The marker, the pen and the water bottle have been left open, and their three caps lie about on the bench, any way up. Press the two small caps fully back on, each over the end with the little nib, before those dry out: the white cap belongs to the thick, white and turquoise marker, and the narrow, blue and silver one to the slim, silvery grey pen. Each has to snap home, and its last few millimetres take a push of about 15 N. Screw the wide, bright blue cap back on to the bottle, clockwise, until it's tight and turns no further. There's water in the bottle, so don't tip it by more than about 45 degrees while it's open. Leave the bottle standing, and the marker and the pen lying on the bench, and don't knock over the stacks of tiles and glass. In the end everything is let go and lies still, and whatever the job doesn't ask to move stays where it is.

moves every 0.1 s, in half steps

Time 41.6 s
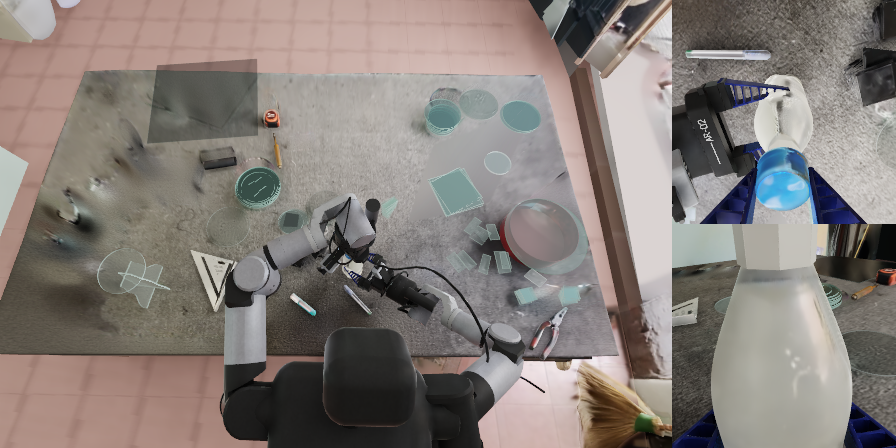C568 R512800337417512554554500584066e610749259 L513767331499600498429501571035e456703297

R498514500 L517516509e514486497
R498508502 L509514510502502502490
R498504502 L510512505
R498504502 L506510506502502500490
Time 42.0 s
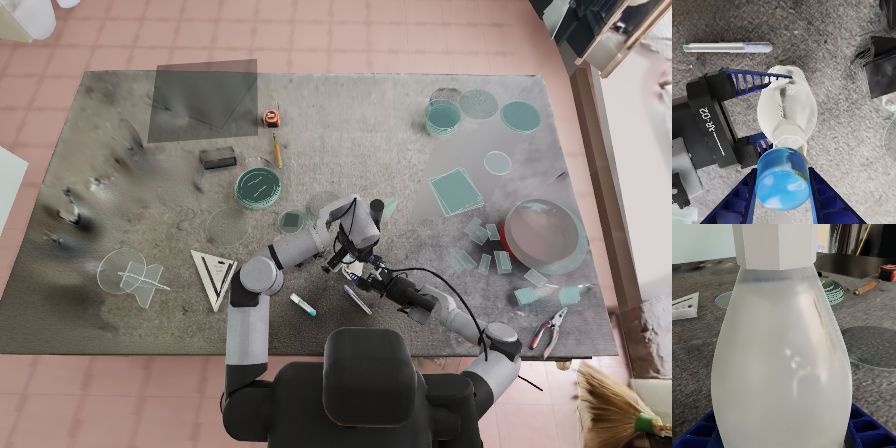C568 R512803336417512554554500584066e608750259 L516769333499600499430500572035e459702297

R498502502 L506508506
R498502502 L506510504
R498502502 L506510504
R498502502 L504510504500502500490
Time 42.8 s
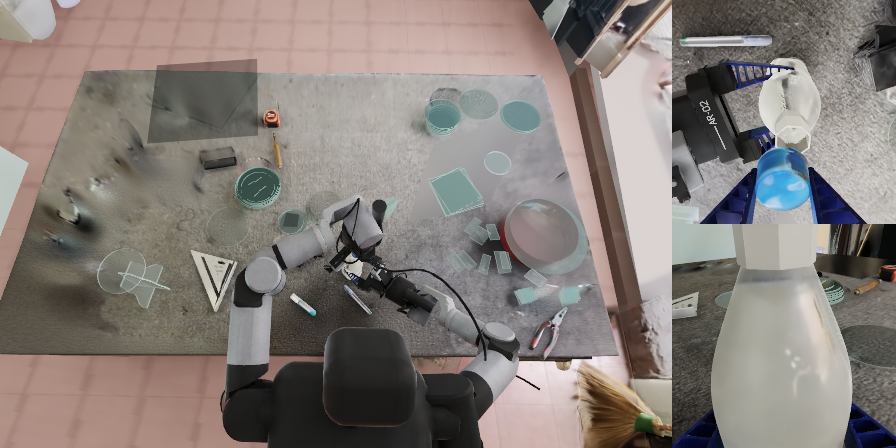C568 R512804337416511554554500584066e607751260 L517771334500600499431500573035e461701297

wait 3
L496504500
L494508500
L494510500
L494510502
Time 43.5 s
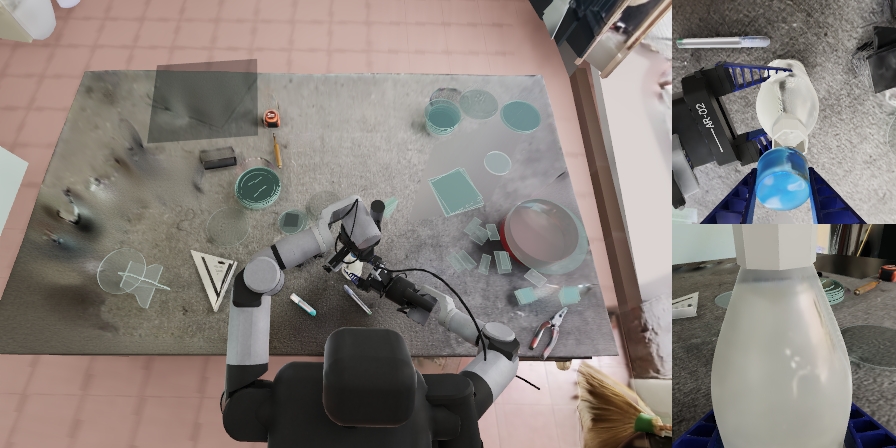C568 R512804337416511554554500584066e607751260 L517772334500600500431500573035e460702297

L494510502
L494512500
L494512500
L494512500
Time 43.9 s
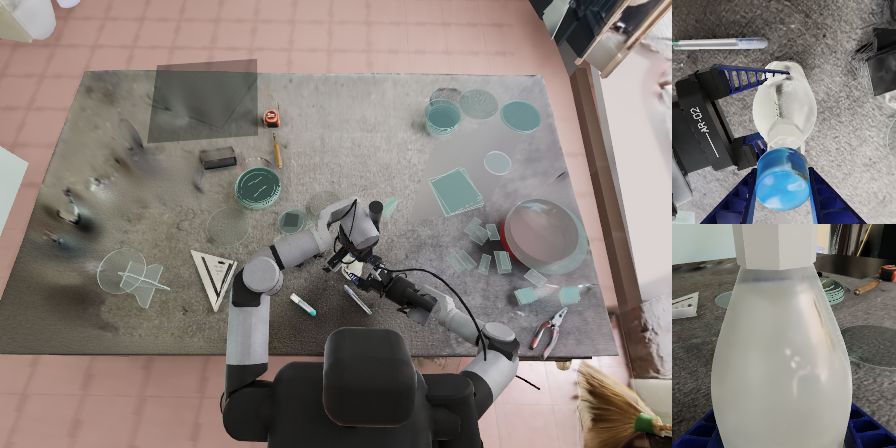C568 R512804337416511554554500584066e607751260 L516774334500600500432500573035e459702297

L496512500
L498512500
L498512500
L498514498
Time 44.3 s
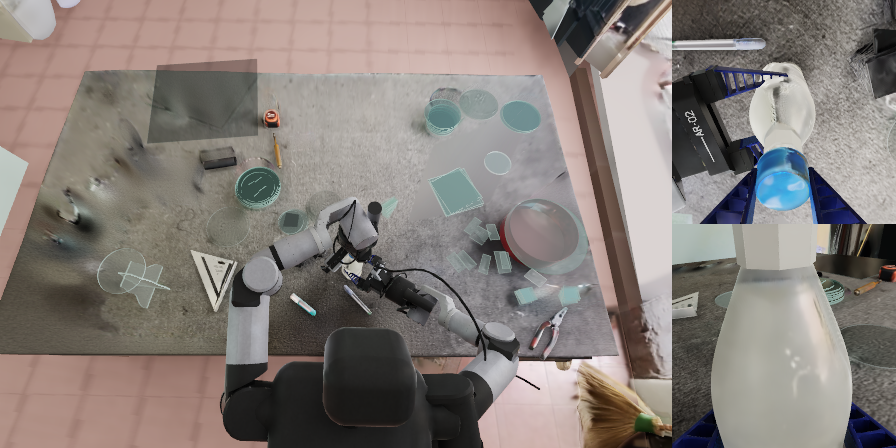C568 R512804337416511554554500584066e607751260 L515776334500600500431500573035e459703297

L500514498
L500512498
L500512500
L498514500
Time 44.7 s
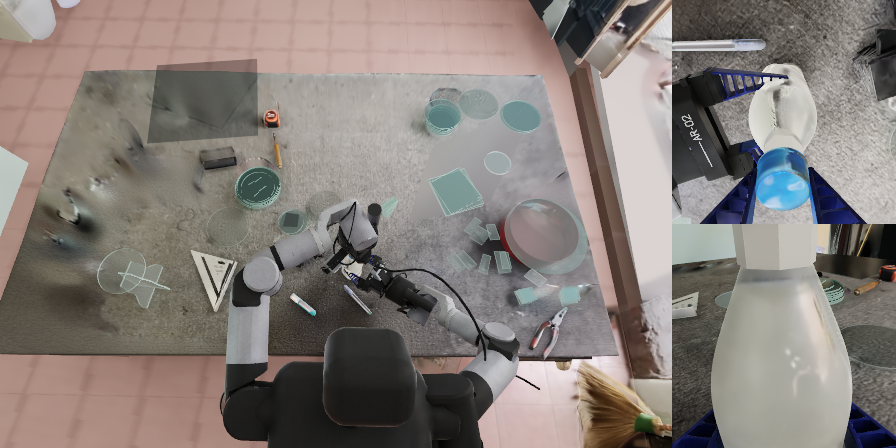C568 R512804337416511554554500584066e607751260 L515778334500600500431500573035e459704297

L498512498
L500512498
L500512500
L500514500
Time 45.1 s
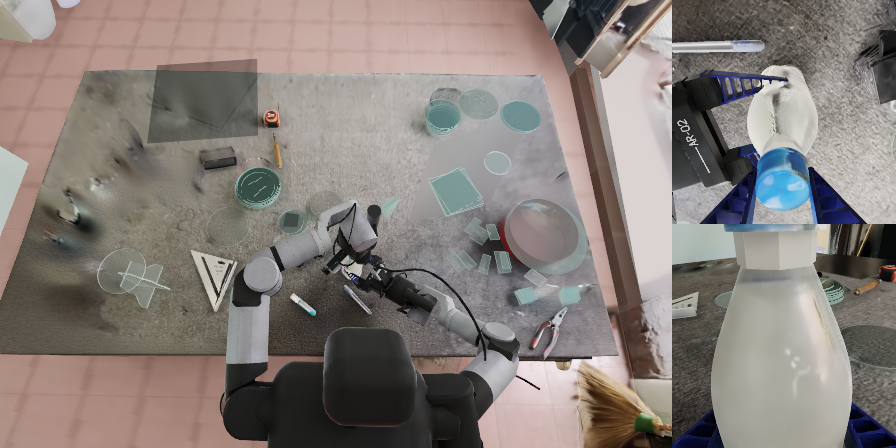C568 R512804337416511554554500584066e607751260 L515780334500600500431500573035e459705297

L500512500
L500512500
L500512500
L500512500
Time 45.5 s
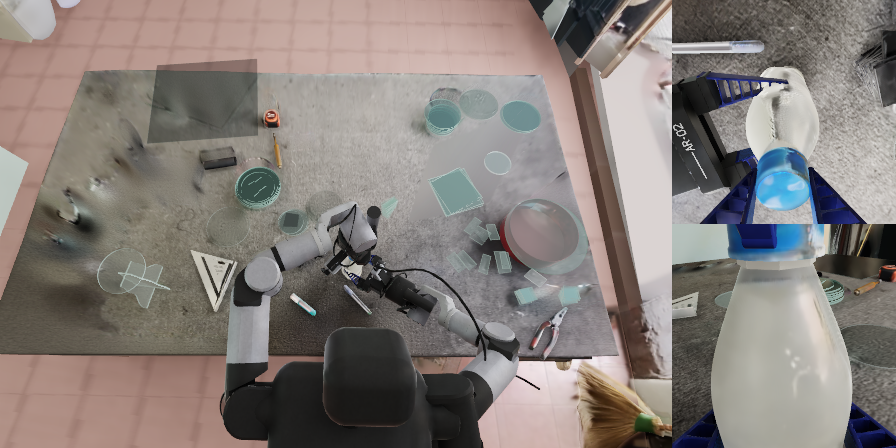C568 R512804337416511554554500584066e607751260 L515781334499600500431500573035e459706297

L500512500
L500512500
L500512500
L500500500
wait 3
L500502500500512500490
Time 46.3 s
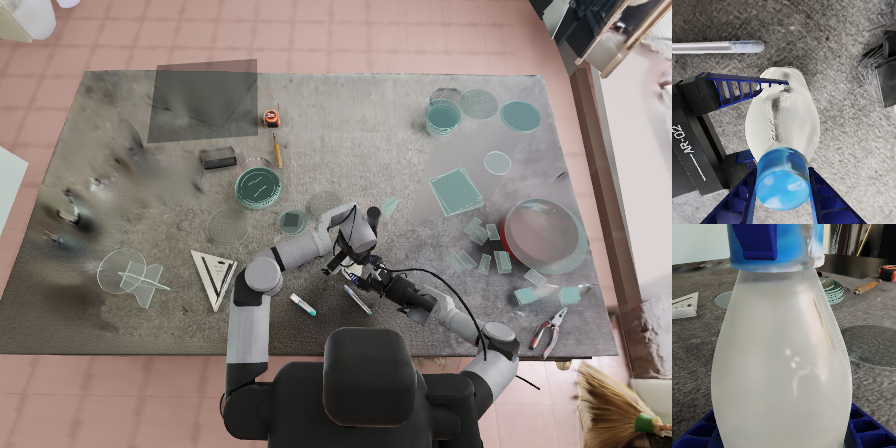C568 R512804337416511554554500584066e607751260 L515782334500600500433500574035e459707297

L500504500500524500490
L500506500500538500490
L500508500500550500490
L500512500498566500490
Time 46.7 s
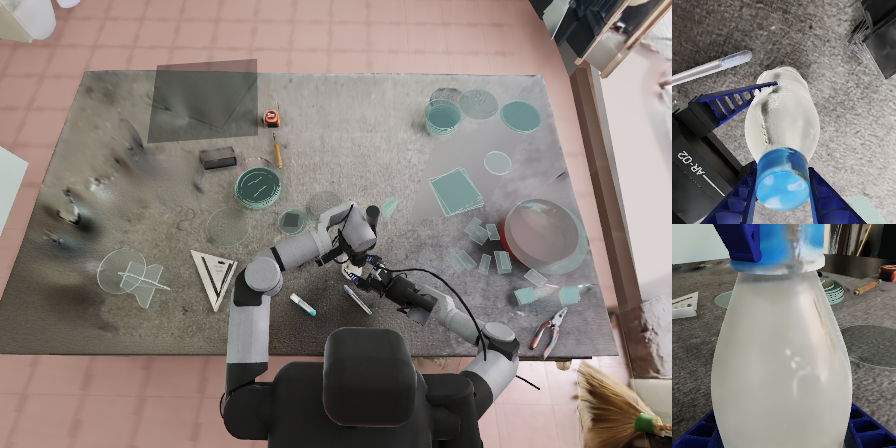C568 R512804337416511554554500584066e607751260 L515782334499600500462500592035e459707297

L500512498498578500490
L500516498498584498490e506522500
L500516498498602498490e510524499
L500510498498594500490
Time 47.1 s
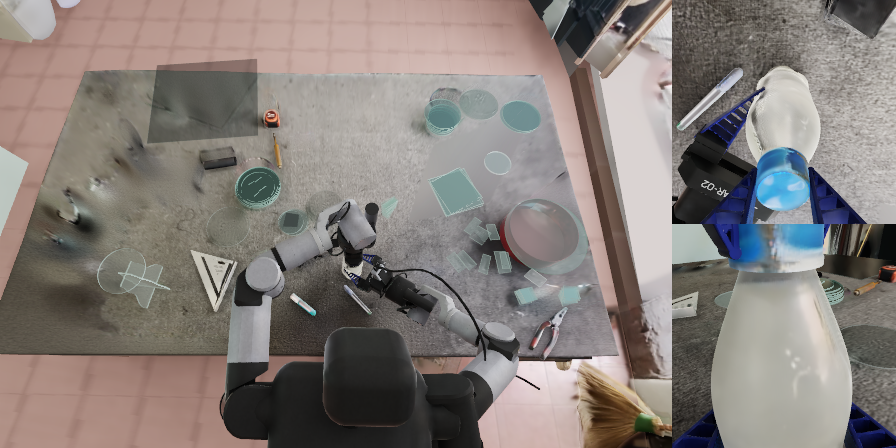C568 R512804337416511554554500584066e607751260 L515782334499600500494500600035e459708297

L502516498498644500490e520520497
L502516498498646500490e524520497
L500518496496638498490
L500500500500500500490
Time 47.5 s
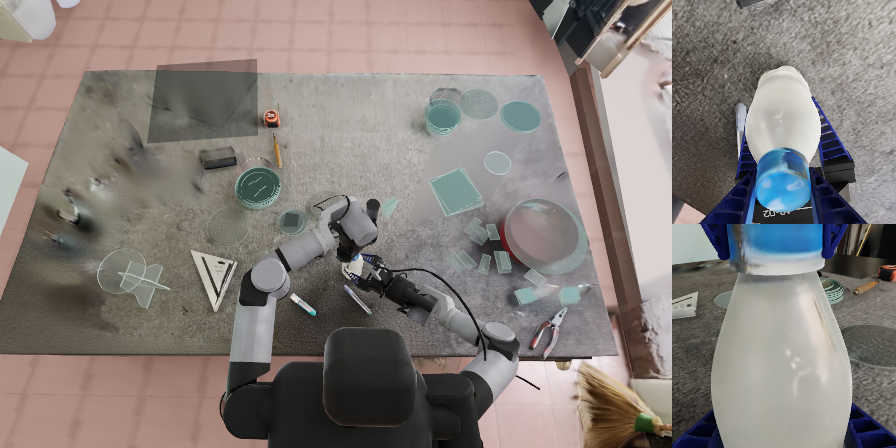C568 R512804337416511554554500584066e607751260 L515783335500600500567500574035e462710297

L500500500500500500490
L500500500500528500490
L500500500500508500490
hold
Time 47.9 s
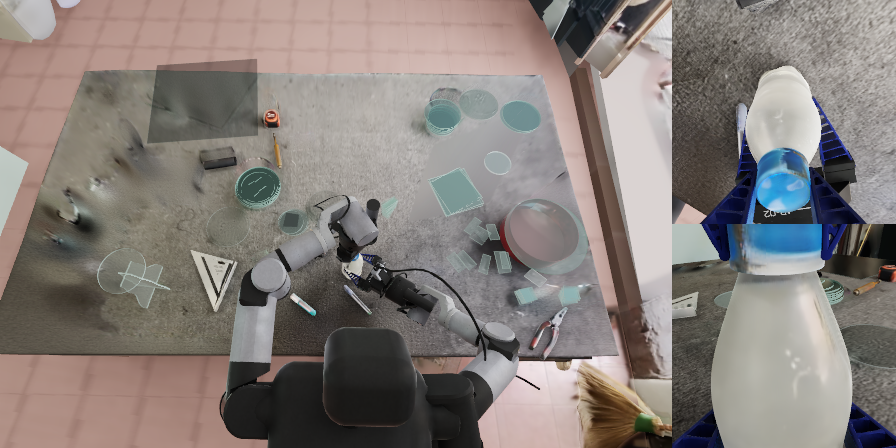C568 R512804337416511554554500584066e607751260 L515783334500600500568500574035e463710297

hold
L500500500500512500490
L500504500500524500490
L500500500500500500490
L500500500500500500490
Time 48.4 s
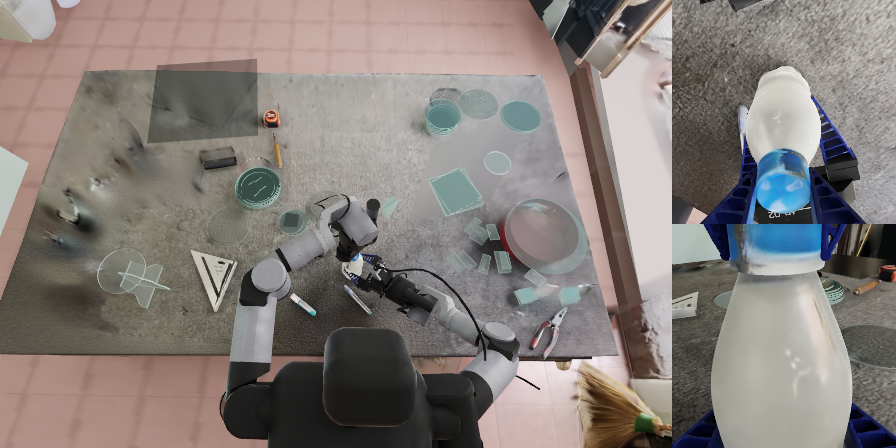C568 R512804337416511554554500584066e607751260 L515783335500600501572500569035e463710297

L500500500500508500490
hold
hold
hold
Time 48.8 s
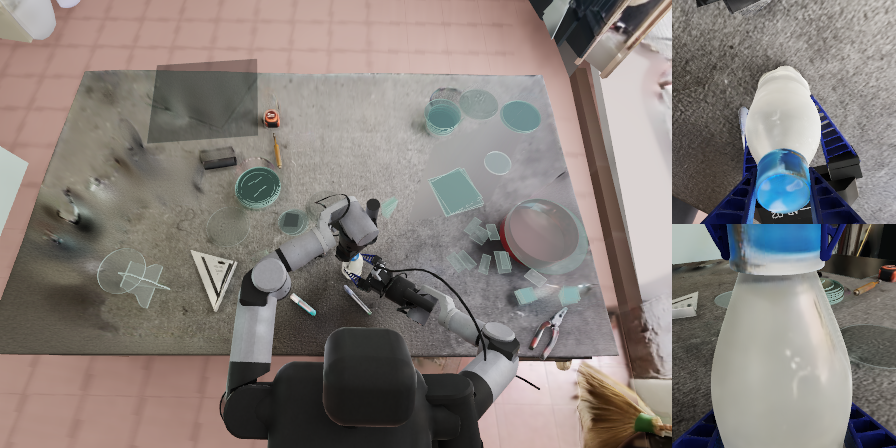C568 R512804337416511554554500584066e607751260 L515783335500600500574500568034e463710297

R500500500500500500538 L500500500500500500527
R500500500500500500538 L500500500500500500527
R500500500500500502531 L500498500500500500523
R502498500500500502512 L500498500500500500505
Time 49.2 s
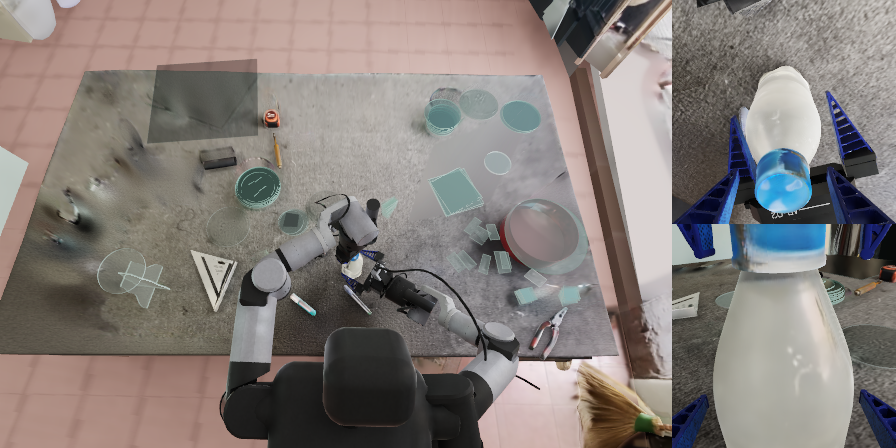C568 R512804336416511553554500584102e608751259 L515783335500600500574500568061e463709297

R527496485 L494468500
R552492469 L488440501
R547494472 L492446502
R540490470 L470470500
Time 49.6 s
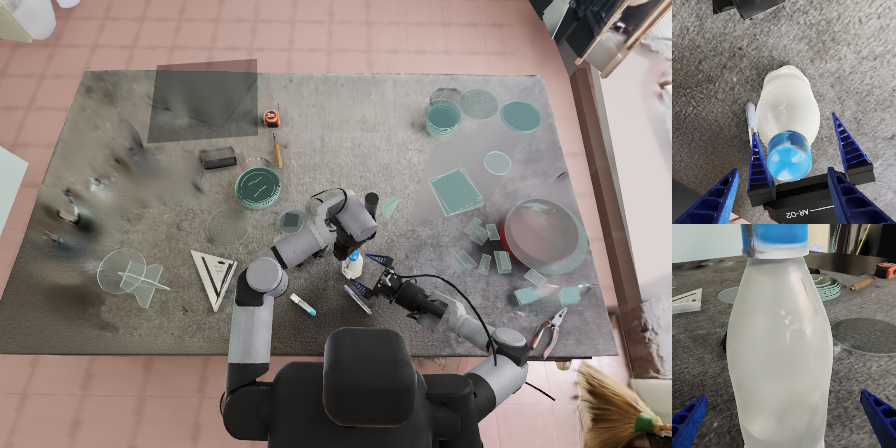C568 R521803331416511554554500584103e613747255 L512774335500600501574500568061e460705297

R544486468 L448482499
R545490472 L446488499
R523492485 L474494495e472484499
R517490489 L478496497e478482497
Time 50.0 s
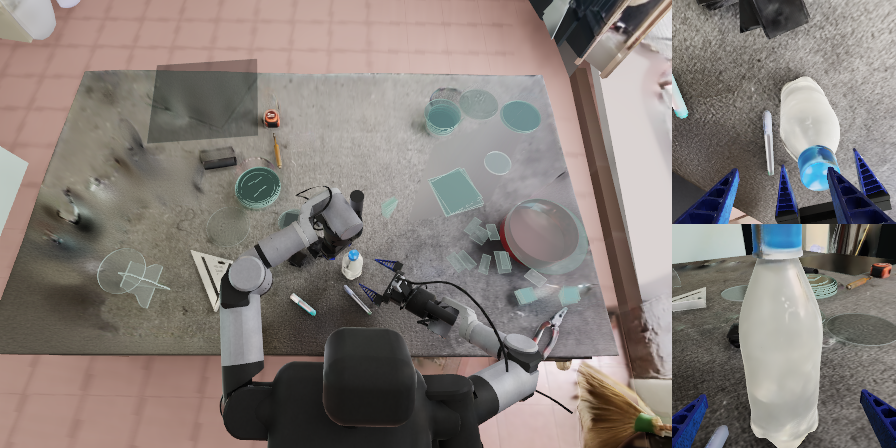C568 R528802327416511554554500584103e618743251 L504772335500600500574500568061e451703297

R519486487 L472494501
R521486487 L472496501
R515488489 L478498497
R512490491 L482500497
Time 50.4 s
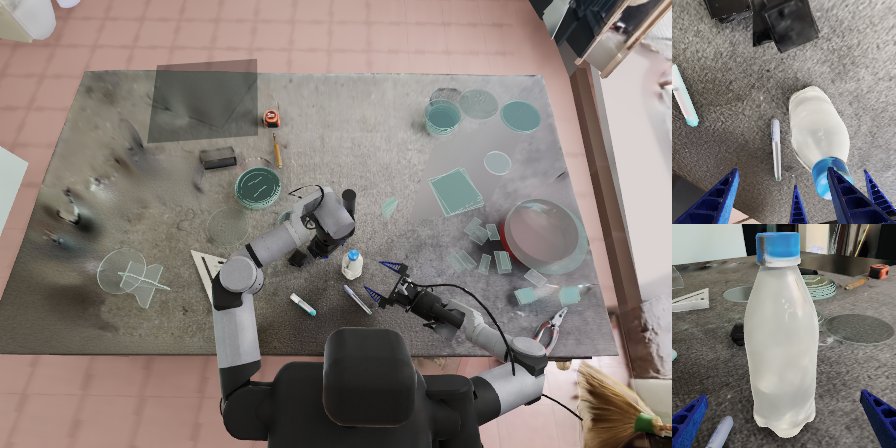C568 R532800324416511554554500584103e620741249 L499770335500600501574500568061e447701297

R510490491 L486500497
R510492493 L488498497
R508492496 L490498499e490486497
R508492496 L490498499e492484496
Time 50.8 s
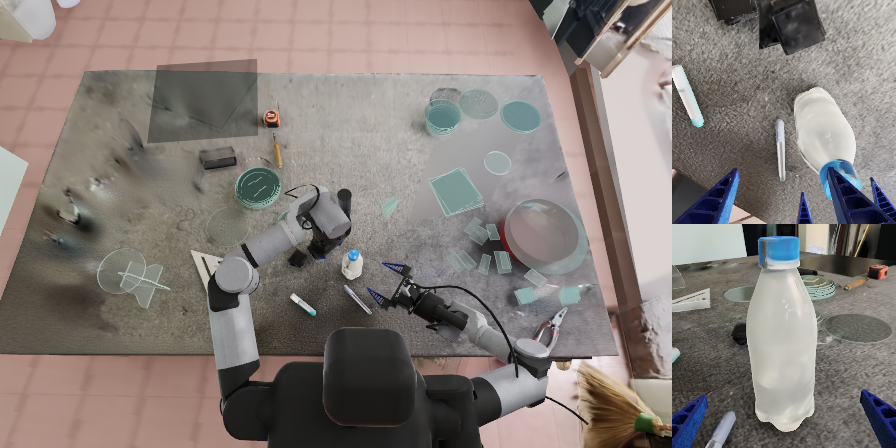C568 R534799323416512554554500584103e622739248 L497770335500600500574500568061e445700297

R508492496 L488498501
R506494496 L490500501
R502496498 L496500498
R500496500
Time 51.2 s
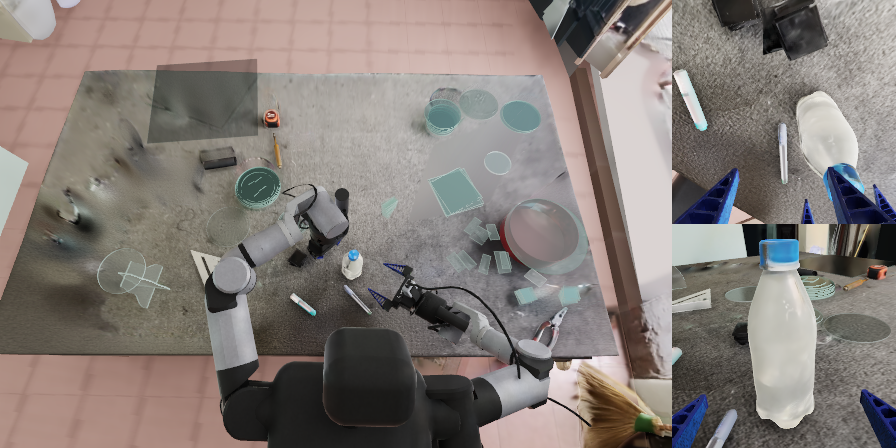C568 R535799322416511554554500584103e622738248 L495770335500600501574500567061e444699296

R500496500
hold
hold
hold
hold
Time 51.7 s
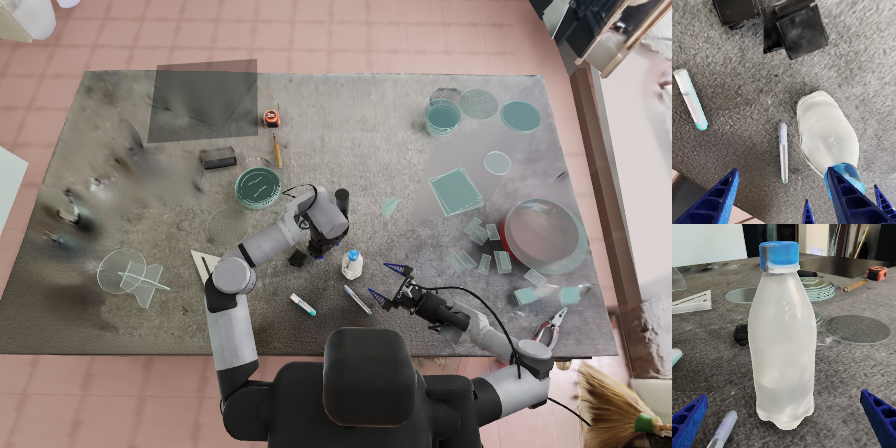C568 R535798322416511554554500584103e622738247 L495770335500600501574500568061e444699296

hold
hold
hold
hold
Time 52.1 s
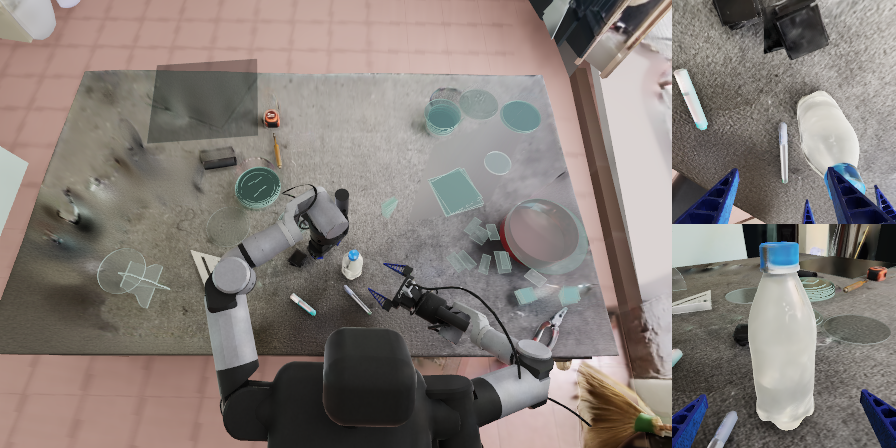C568 R535798322416511554554500584103e622738247 L495770335500600501574500568061e444699296

hold
hold
hold
hold
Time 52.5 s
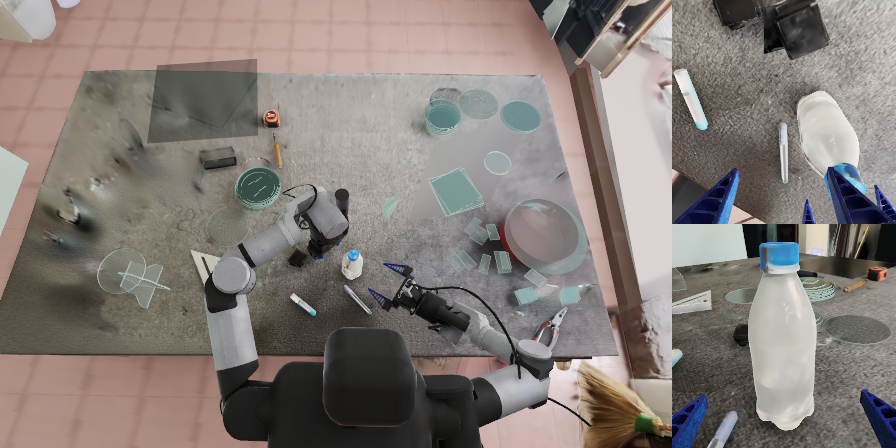C568 R535798322416511554554500584103e622738247 L495770335500600501574500568061e444699296

hold
hold
hold
hold
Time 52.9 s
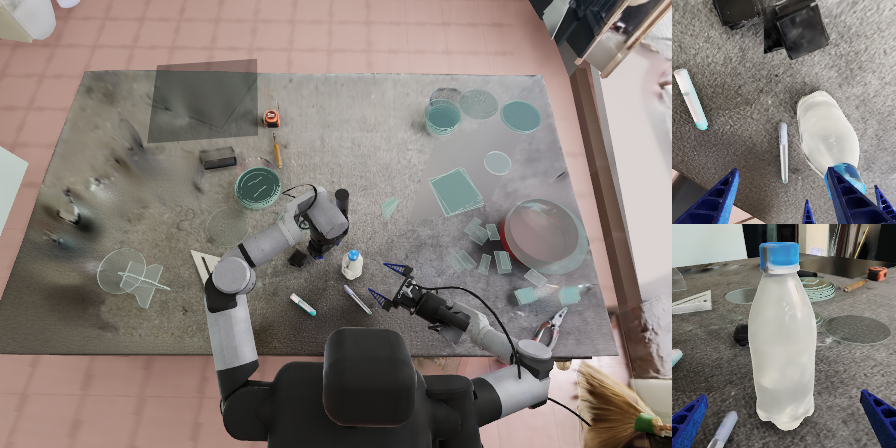C568 R535798322416511554554500584103e622738247 L495770335500600501574500568061e444699296

done
